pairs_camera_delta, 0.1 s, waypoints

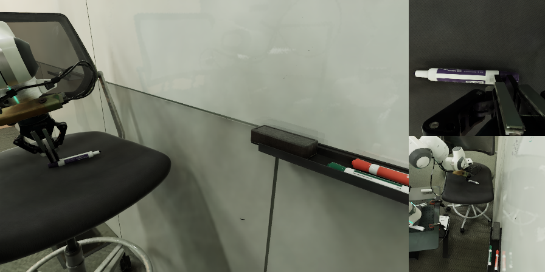R -416 58 755, 17 87 45, -87 36 -35, 12. Camera 336, -1 -93 -37

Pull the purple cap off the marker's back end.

position x=-5 y=+30 z=+4 rotation rx=-1.4 ry=-0.7 rz=+1.6 grip=-1
